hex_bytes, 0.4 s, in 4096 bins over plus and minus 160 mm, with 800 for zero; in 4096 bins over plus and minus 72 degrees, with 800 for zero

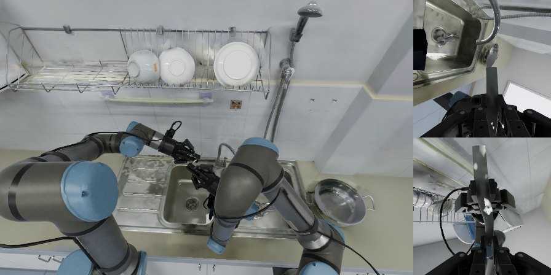R -71 740 495, -81 -27 52, -48 81 -33, 11. L -46 773 564, 89 43 -16, 46 -84 28, 19. Camera 1162, 0 75 67, 100 0 0

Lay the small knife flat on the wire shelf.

7F98047F98028037FFB1A800800800800800800FFD
